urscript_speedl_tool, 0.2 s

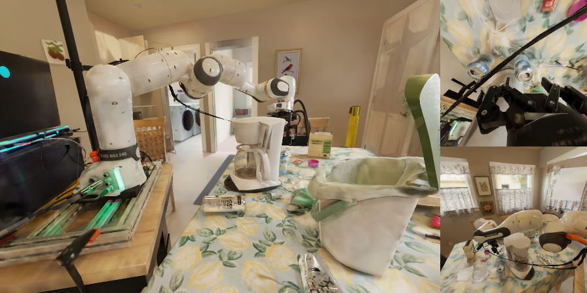R 311 248 899, -14 95 -28, 89 0 -45, 85. Camera 407, -1 27 96, 100 4 0

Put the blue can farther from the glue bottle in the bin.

speedl(in_tool([0.000, 0.022, 0.078, 0.00, 0.00, 0.00]), a=5)
rq_move(8)
